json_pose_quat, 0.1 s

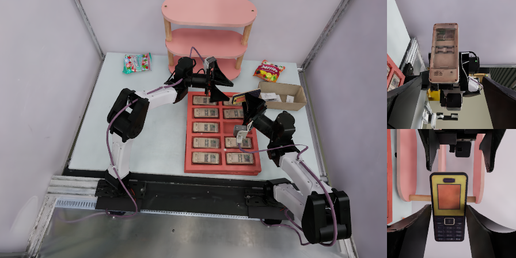R 315 -173 243, 68 73 -4, 3 2 100, 49. L 350 -103 257, -3 -100 -1, 0 -1 100, 86. Camera -199 10 946, 47 1 -88, 6 -100 2
{"right": {"position": [0.315, -0.173, 0.243], "rotation": [0.251, 0.266, 0.670, 0.646], "gripper": 0.049}, "left": {"position": [0.350, -0.103, 0.257], "rotation": [0.704, 0.710, -0.010, -0.013], "gripper": 0.086}}

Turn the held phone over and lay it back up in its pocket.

{"right": {"position": [0.314, -0.164, 0.250], "rotation": [0.241, 0.246, 0.667, 0.660], "gripper": 0.005}, "left": {"position": [0.344, -0.114, 0.252], "rotation": [0.701, 0.713, -0.003, -0.023]}}
